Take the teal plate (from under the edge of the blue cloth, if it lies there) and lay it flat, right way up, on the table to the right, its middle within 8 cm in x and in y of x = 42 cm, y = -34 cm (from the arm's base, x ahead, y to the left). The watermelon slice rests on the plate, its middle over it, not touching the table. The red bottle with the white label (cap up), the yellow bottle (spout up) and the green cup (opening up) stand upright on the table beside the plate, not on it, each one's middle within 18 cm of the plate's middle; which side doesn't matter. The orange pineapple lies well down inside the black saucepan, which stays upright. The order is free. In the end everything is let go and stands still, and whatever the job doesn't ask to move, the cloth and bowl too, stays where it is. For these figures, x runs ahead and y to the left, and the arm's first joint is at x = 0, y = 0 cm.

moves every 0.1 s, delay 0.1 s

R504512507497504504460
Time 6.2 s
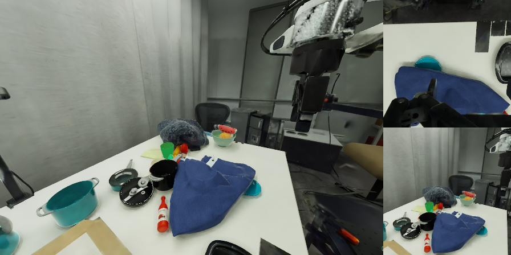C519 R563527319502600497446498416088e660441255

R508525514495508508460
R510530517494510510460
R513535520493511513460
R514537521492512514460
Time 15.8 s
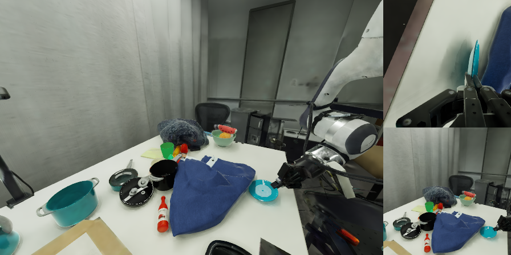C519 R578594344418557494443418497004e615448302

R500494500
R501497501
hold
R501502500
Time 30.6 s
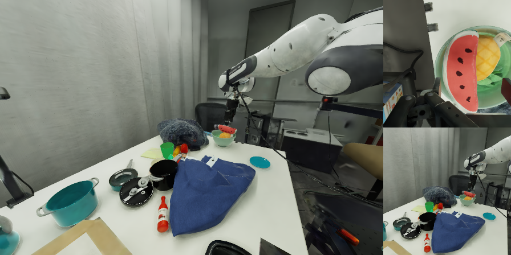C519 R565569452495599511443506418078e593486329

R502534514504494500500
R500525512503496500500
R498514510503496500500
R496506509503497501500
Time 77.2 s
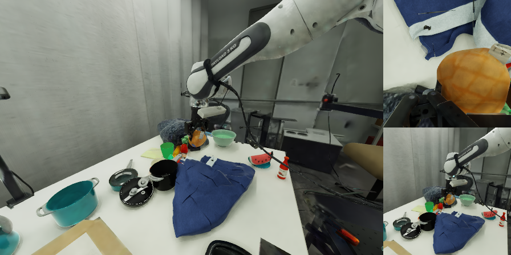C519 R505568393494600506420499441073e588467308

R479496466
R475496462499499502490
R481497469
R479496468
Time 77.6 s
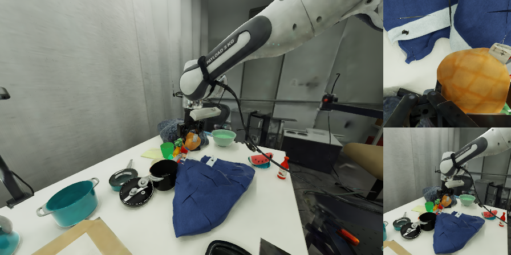C519 R497568384494600505420498440073e586467305

R477496468
R472495464
R478495471
R476496470
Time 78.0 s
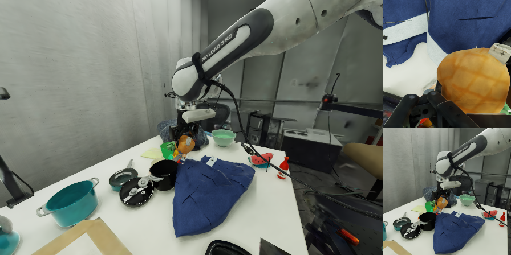C519 R490567376493600505420498440073e585467302

R475497469
R473498468499500501490
R477500473
R479504477
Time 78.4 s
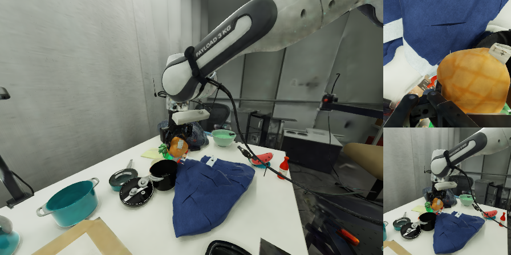C519 R482566368492600505420496440073e583467299

R483507481
R484509484
R486509485
R487507487
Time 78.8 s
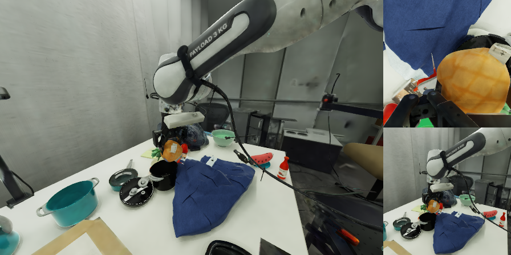C519 R478568363492600505420496440073e581469298

R489505488
R490504489
R491504490
R492504490
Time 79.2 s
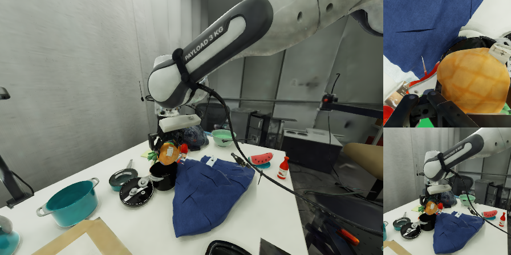C519 R475569361492600505420496440073e579470298

R492504490
R494503491
R496502493
R497502494
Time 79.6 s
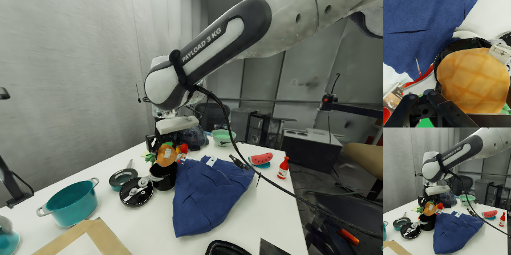C519 R474570359492600505420496440073e579471297

R498501495
R498501496
R499501496
R499501498
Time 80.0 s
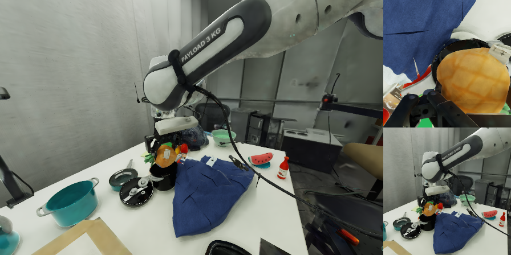C519 R473570358492600505420497440073e578471297

hold
hold
hold
hold
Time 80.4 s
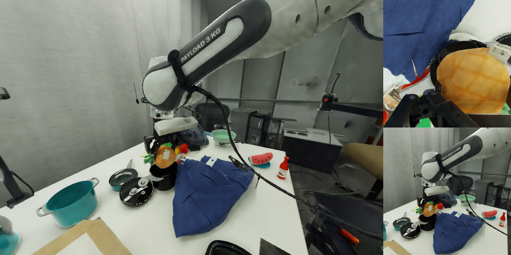C519 R473570358492600505420496440073e578471297

hold
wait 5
R499507502
R498513504
R497519507500500501490
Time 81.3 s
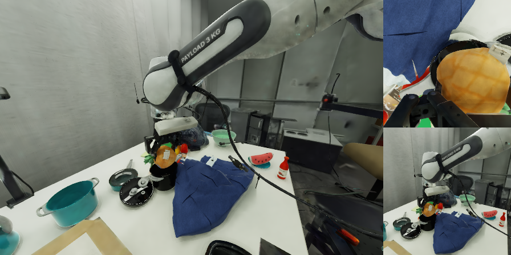C519 R473571358492600504420496440073e578472298

R495523509
R494524508
R493523506
R493517503
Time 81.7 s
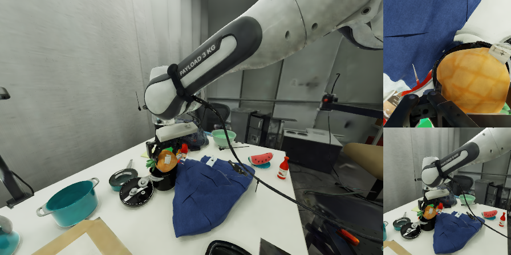C519 R474578360494600504419497441073e576475299

R493513502500499503490
R494510502500499503490
R494509502500499503490
R494509502500500503490
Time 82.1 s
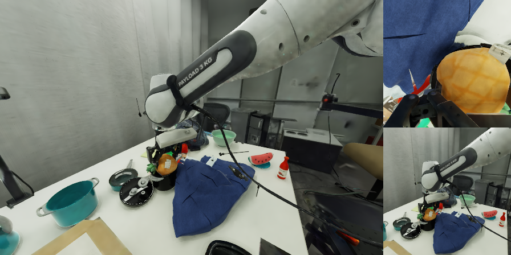C519 R474582360494600504419497441073e575477300

R494510502500499503490
R495510501500499503490
R495510501500499503490
R495507501500499503490
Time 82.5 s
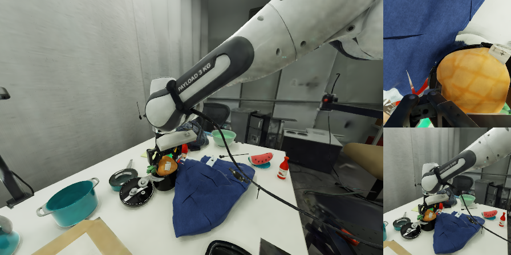C519 R473585360494600504420497441073e575479300

R495504501500500503490
R495502502500500503490
R496501502500500503490
R496500502500500503515
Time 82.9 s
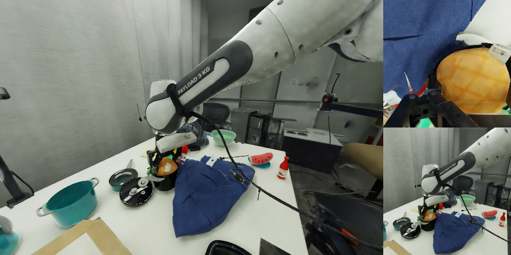C519 R473585360494600504420497441073e574479300

R495501501500499503515
R496501500500499503515
R498501499499499502509
hold
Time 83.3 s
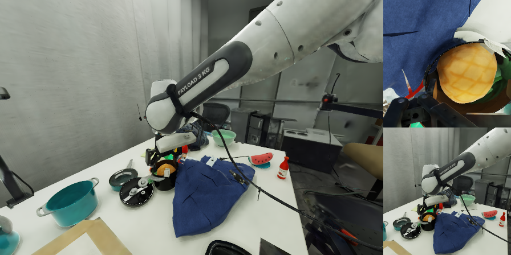C519 R472585360491600505420496441088e574479300

R502501499
hold
R502500499
R502500499
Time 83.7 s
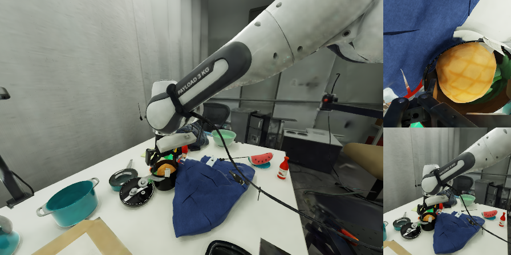C519 R472585360491599504420495440088e574479301

R502500499
R502500499
R502500499
hold
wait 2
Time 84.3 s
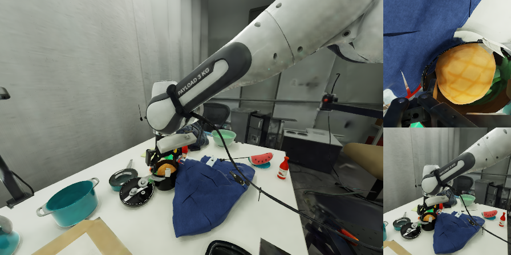C519 R472586360491600504420495440088e574479301

hold
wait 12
R500478501
R500456502
R501452515504500502500
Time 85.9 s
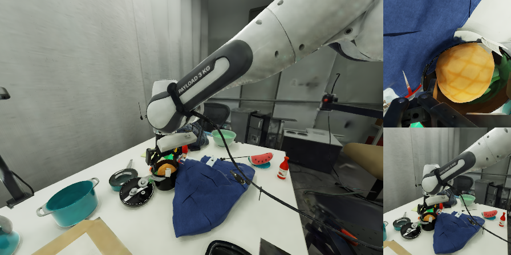C519 R472582360490599504420494440088e576477300

R503456528506500503500
R506469536508499503500
R509485544510499503500
R507495549512499504500
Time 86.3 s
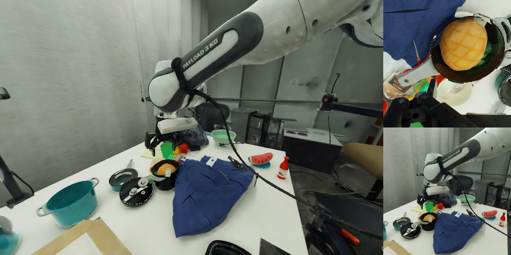C519 R471569369484598509420492440088e579473301

R505499550513498504500
R504500551513498504500
R502499551513498505500
R500499552513498505500
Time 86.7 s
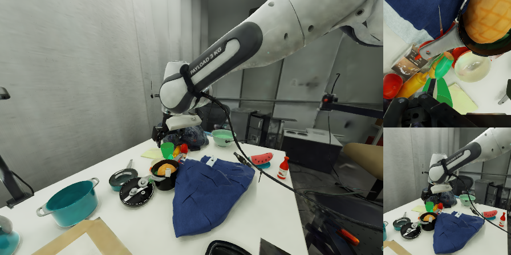C519 R473567383477595519421494439088e580473303

R498502553514498505500
R497505554514498505500
R495508551514498505500
R494508539511498504500
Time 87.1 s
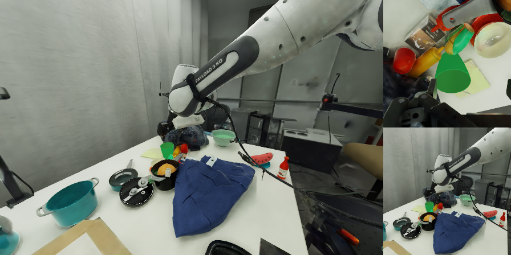C519 R474567397470591530422495438088e581475306

R490513531510498503500
R487515525509498502500
R485517522509498502500
R485516521509498502500
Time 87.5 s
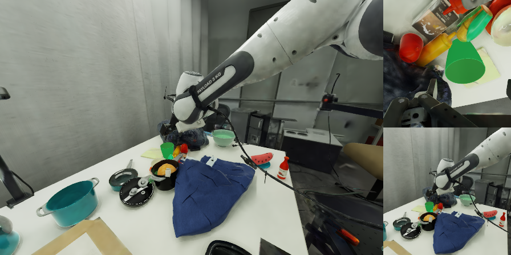C519 R473570403466587535422496437088e580478309

R486515520508499502500
R487512519507499501500
R488510518506499501500
R488509517506499501500
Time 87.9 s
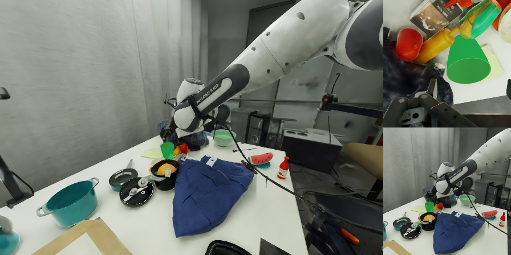C519 R472573406464585539423496437088e578481310

R488509517506499501500
R489509516506499500500
R489508514505499500500
R490506511505499499500
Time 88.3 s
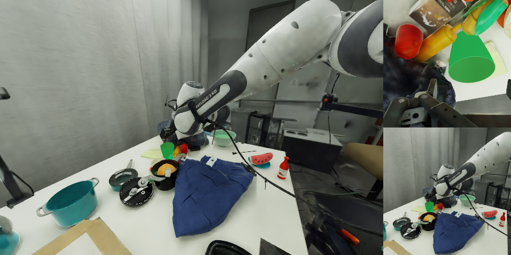C519 R471575408463583541423496437088e578483311

R491504510504499499500
R491503509504499499500
R492503509504499499500
R492503508504499499500
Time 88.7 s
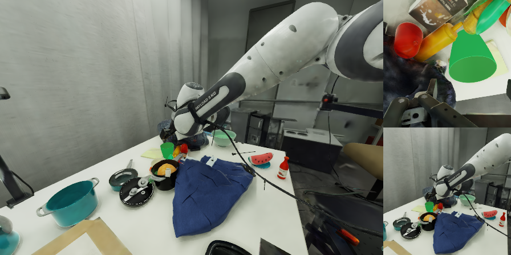C519 R471575409463583541423497436088e577485311

R492503507503499499500
R493501505
R494499503
R497497501
